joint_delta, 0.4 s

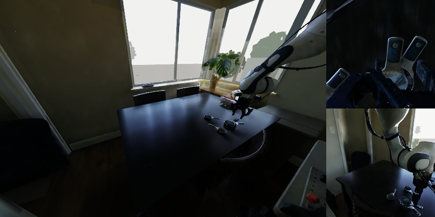R joints -44 38 9 -115 -10 153 -117, 491 -337 97, 0 0 -100, -100 1 0, 56. Camera 186 503 504, 79 -41 -46, -47 -89 0

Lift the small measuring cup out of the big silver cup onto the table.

R495533492544497486502500
